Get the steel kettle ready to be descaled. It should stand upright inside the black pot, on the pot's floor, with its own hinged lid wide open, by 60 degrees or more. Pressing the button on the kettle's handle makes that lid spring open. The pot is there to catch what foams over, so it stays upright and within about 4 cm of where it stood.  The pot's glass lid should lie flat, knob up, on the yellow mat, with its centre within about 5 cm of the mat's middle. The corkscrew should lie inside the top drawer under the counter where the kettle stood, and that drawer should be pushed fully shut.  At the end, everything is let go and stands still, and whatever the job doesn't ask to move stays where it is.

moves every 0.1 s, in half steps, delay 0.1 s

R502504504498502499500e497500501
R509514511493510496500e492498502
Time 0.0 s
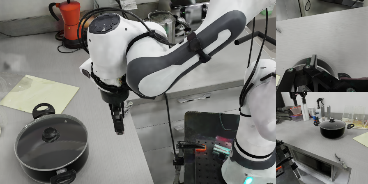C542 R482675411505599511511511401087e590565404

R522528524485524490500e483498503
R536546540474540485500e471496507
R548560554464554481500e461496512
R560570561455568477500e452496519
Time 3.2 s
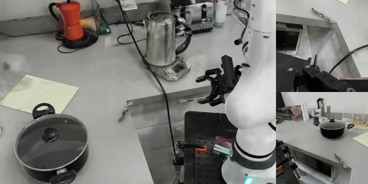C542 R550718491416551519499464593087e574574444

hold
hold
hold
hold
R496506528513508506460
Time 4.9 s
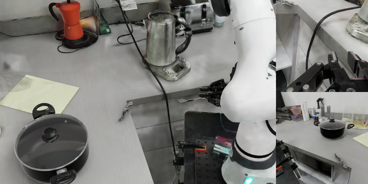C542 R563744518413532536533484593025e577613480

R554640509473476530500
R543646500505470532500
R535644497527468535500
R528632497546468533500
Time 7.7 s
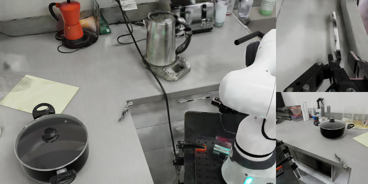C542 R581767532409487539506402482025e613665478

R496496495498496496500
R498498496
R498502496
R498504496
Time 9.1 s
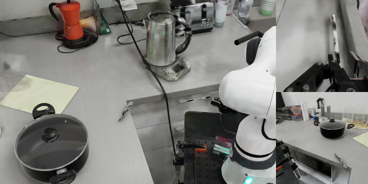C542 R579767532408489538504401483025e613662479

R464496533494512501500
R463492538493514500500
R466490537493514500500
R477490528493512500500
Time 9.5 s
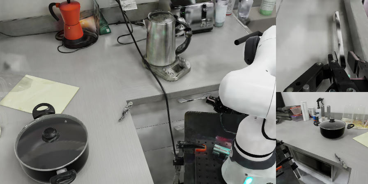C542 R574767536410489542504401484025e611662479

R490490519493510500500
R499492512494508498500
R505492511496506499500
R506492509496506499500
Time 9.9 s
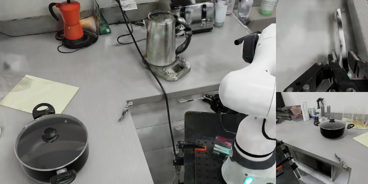C542 R572767537410490543504401485025e610660480

R505492511496506499500
R504494508496504499474
R502496504496502499474
R499498502497500501477
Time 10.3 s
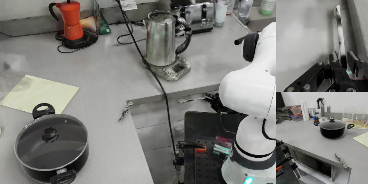C542 R573766538412490546504401486013e610659480

R500500500497498501487
R500500500500498500488
R500500500500498500488
R500500500500498500488
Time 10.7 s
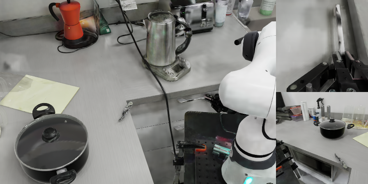C542 R573766538412491546503401487012e610658481

hold
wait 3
R503500481506494502490
R508498462512488501490
R514498442518482502490
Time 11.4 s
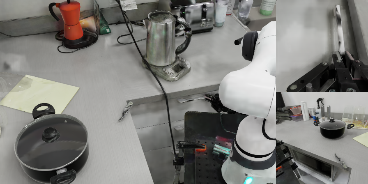C542 R573766538411492545503401487011e609658481

R516498424523476501490
R521498411527472503490
R523498403528472504490e535542475
R522498404529472507490e538542475
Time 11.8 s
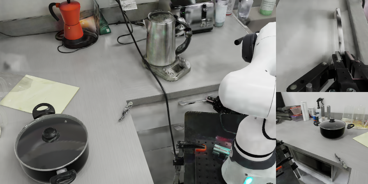C542 R575766531407491536502402482012e610660480

R522496409529474507490
R515496431523482508490
R511496450519488508490
R506496466517492507490
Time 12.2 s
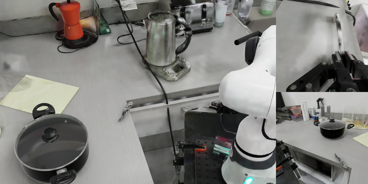C542 R577766523405489528504403477013e612662479

R504496476516492505490
R503496478516494505490
R503496478514494507490
R503496478512496508490
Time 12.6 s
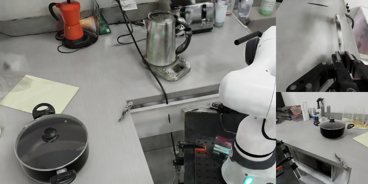C542 R577766522404488526505404474013e613663478

R503496481510498507490
R502496487506498506490
R498496496
R497496505
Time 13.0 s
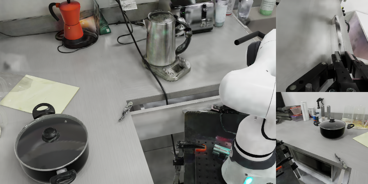C542 R578766518404484524508405470014e614665477

R495496511
R495496511
R495496511
R495496511
R495496511
R495496511
R495496511
R495496511498502499514
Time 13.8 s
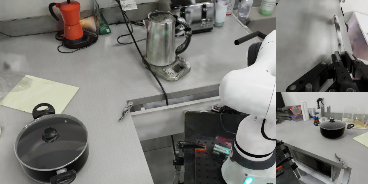C542 R578766518404484524508405470014e615666477

R495496511498502499512
R496496509498502499512
R500504507
R503510502496502495500
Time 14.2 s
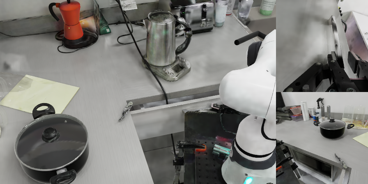C542 R577765520404483523510406468026e614665477

R504510498495502497500
R505510496495502497500
R505508496495502497500
R505508496
R505508496
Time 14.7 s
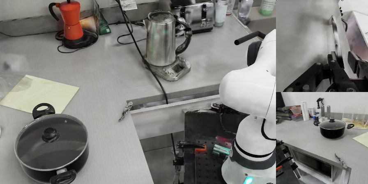C542 R577765520404483524509405469026e614665477

R505508496
R510518481493492493500
R513528466489482491500
R518536452485474490500
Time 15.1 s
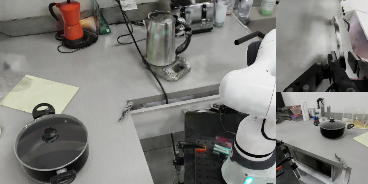C542 R578767519404487524507404473026e614665478

R517542442481468490500
R513538451451470499500
R509534465420474505500e507522490
R503530473395478510500e508522491
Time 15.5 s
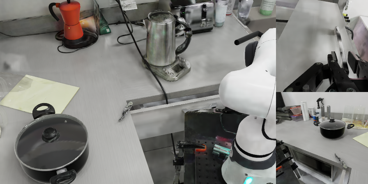C542 R580770514401494516506400495026e613665478

R503526478383482514500
R502520482377486515500
R503520485375486515500
R502520482373486514500
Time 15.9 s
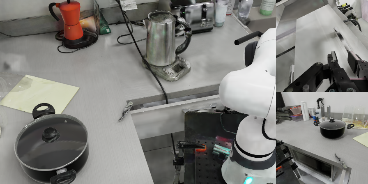C542 R580772514401496515511417554026e612665478

R502520482371484513500
R502520482371484513500
R502520482371484513500e507522490
R497502479390486504500e497484505
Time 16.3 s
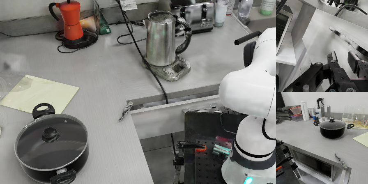C542 R580773513401498513512469594026e611664479

R496484473406486493500
R486448467444488475500
R478414461475486462500
R454384467496494459500
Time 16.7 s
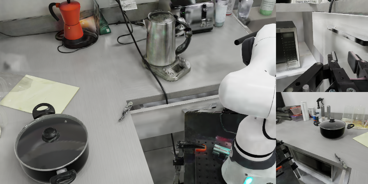C542 R580771512401509509509502600026e606654481

R434366473506504461500
R412360485513518470500
R399360493518530476500
R394364497522536481500
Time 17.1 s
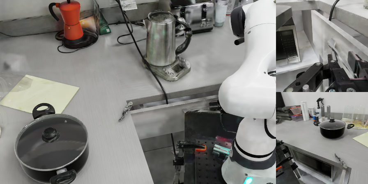C542 R570754514404526514514497599026e593626483

R396366501523538484500
R397366507523538484500
R399364512523538484500
R394370504518532473500
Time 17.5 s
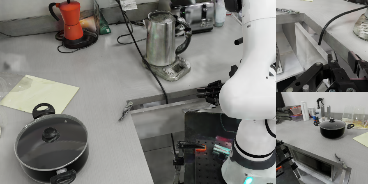C542 R554737517412531536534486593026e581602473

R390374497510524463500
R394408468490502443500
R402436445473484429500
R417462433457472424500
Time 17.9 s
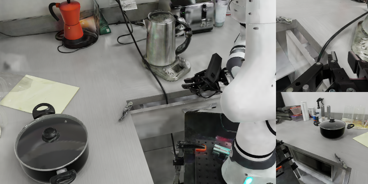C542 R539727513425554539535481592026e572582455

R429478434451466422500
R443492445456464425500
R462500475469472441500
R466508490478474447500
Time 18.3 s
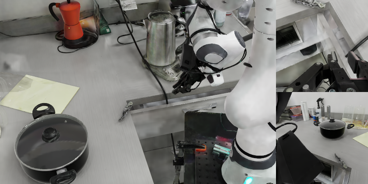C542 R529725500451587508513498599026e565572438

R473510501483478457500
R472514506488472453510
R470512513494474458510
R465514517498470453508
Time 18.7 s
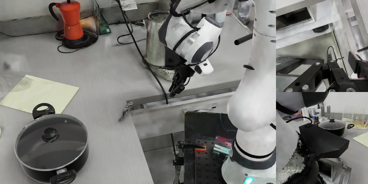C542 R527726497470595497502504600037e561572435

R468516520500470457500
R457532525509462446500
R447548532519452436500
R429578542536462459500
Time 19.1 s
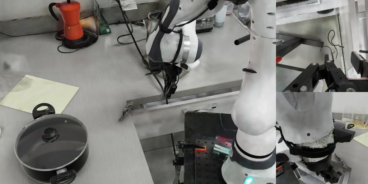C542 R522727496495600496486503599037e554574434

R415604549551474488500e359590543
R429608549546484506500
R455602542538490511500
R476572532522494507500
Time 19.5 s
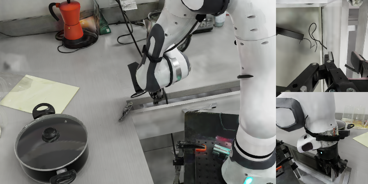C542 R511739500496598521477478595037e541581437

R485546526509496504500
R487524523
R483512522
R480510520
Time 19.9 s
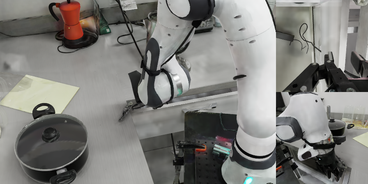C542 R511743501494596526477473594037e536587441

R482510517
R487512513
R493514507
R498514503497496498500
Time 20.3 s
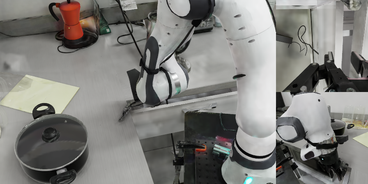C542 R509743503493596526477473594037e536587442

R500508500
R501504498
hold
R501496498
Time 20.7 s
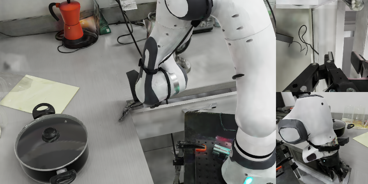C542 R509745503494597525476474594037e536588444

R501496498
R501496498
R501496498
R501496498
R501496498
R501496498
R501496498
R501518506504500501500
R499538512508500503500
R500560519512500503500
R500580526517500504500
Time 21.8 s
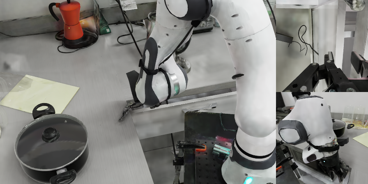C542 R509746503493596527475472593037e534591445

R497580527515502503500
R493576524512502503500
R490564522508502503500
R487552523507504504500
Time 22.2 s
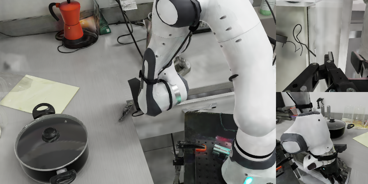C542 R510756506493595531474468591037e530599451

R487546523505504503500
R488542521505504503500
R490534515504504505500
R491526511504504505500
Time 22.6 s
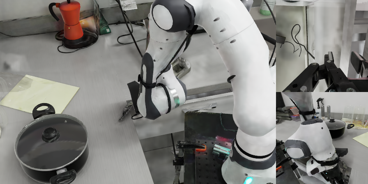C542 R509760508493595531474468591037e529603453

R493520507504504505500
R494514506505504503500
R500512478497504501500
R508512452491504499500
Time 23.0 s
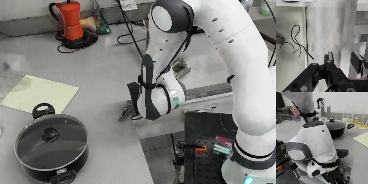C542 R509761508492595531475468591037e529605454

R514512428485502497500
R522510409479502496500
R529508387476502493500
R534508365471502493500
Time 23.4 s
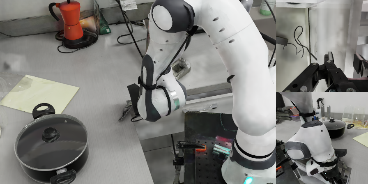C542 R509762504492596528475471592037e529604454

R538510348469502492500
R539510336468502491500
R539510332469500489500
R539510332471500490500
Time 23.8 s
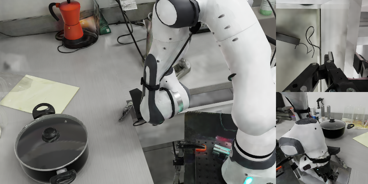C542 R513762490494598519475480595037e531600453

R535510346475500491500
R532508361478502493500
R525504397484502495500
R518500433489502495500
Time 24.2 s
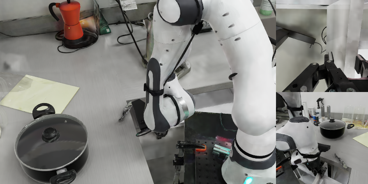C542 R516764472497600509474490596037e531598451

R514494464495502497500
R511492483
R509492489
R509492489
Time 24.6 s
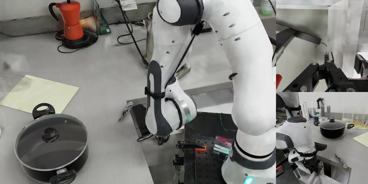C542 R516764469497600507474492596037e531598451

R508492491
R506492494
R502492497
R502494497
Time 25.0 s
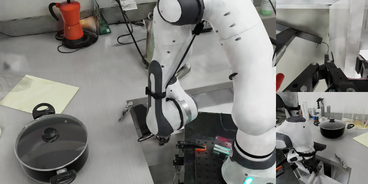C542 R517763468498600507475493597037e531598450

R502496497
hold
hold
hold
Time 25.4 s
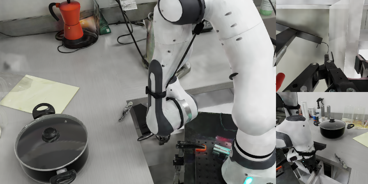C542 R517763468498600507475492596037e531597450

hold
hold
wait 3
R502474501
R501446503
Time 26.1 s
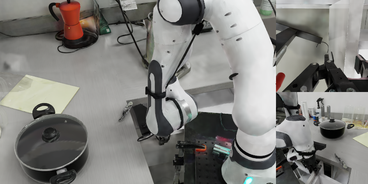C542 R517762468498600507475493597037e532594447

R497412508498498499500
R490384512497494501500
R471368526497480501523
R455360540497466501523
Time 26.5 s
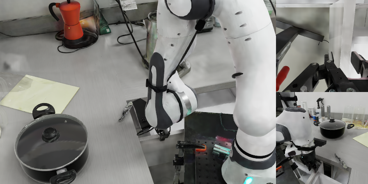C542 R517751468500600505474495596039e538586440

R430364559497444501521
R409374572494428501511
R389396592496416499500
R379418614498410499500e503500502
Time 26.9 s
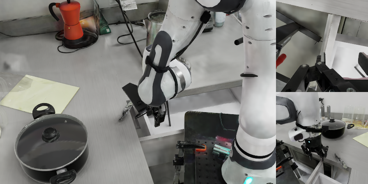C542 R504731474499600500442500582060e548574429

R378446623501410498500
R380470627502412497500
R399492613504428498500
R417510601505442496500
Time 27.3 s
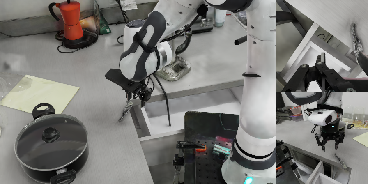C542 R489722483498600498418499557060e549574428

R447522580505462496500
R468526563502476497500
R482524553502484497500
R490520548504488498500
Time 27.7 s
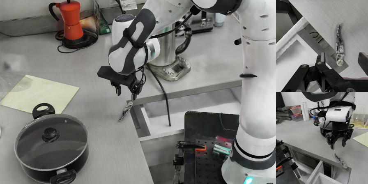C542 R484722488500600498411500546060e545576431

R491516547504492498500
R492516545504492501500
R492514541503494499500
R493512529
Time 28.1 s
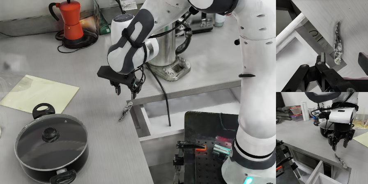C542 R484724491500600499410501543060e543578433

R492508516
R492502504
R495498497
R498496496
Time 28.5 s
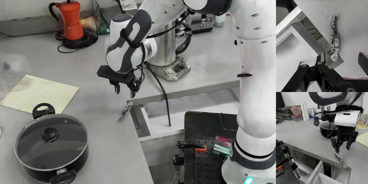C542 R482725494501600500409501542060e542579435

R502494497
R504494498
R504494498
R504494498
R504496498
R504494498
R504496498
R504496498
R505496496
R505498496
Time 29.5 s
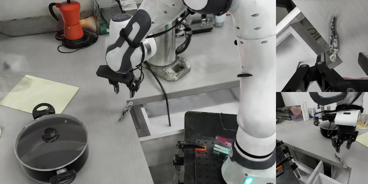C542 R482725494500600500409500542060e542579435

R505500496
R504500498
hold
hold
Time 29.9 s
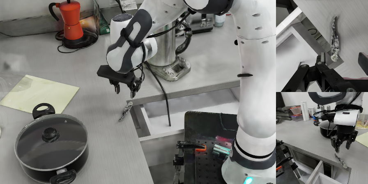C542 R483725493500600500409501542060e543579434

hold
hold
R498534499502498501488
R498566499502496501488
R501592498500494500491
